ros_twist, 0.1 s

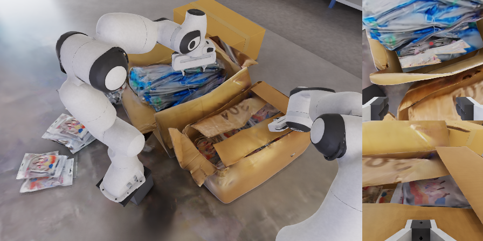R 603 -119 318, 32 64 -70, 89 -45 -1, 0. L 465 310 542, 0 0 -100, 77 -64 0, 76. Camera -297 -109 1257, 52 34 -78, 54 -84 0

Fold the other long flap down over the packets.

right_twist: {linear: {x: -0.016, y: 0.003, z: 0.024}, angular: {x: -0.17, y: -0.05, z: 0.07}}
right_gripper: {position: 0.000}
left_twist: {linear: {x: 0.000, y: 0.000, z: 0.000}, angular: {x: 0.00, y: 0.00, z: 0.00}}
left_gripper: {position: 0.078}
